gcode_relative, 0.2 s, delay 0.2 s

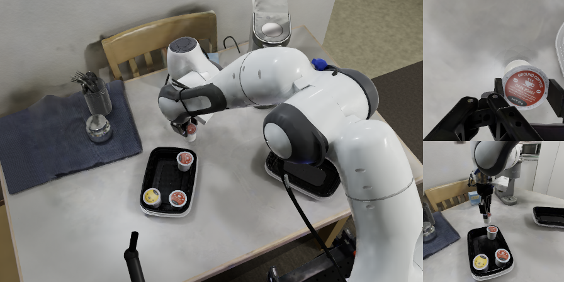R 681 125 70, -1 0 -100, -50 87 1, 49. Camera -49 413 1159, 50 -25 -83, -45 -89 0

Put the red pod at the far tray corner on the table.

G91 G1 X-0.3 Y0.5 Z0.3 A0.0 B0.0 C0.0 S9.2
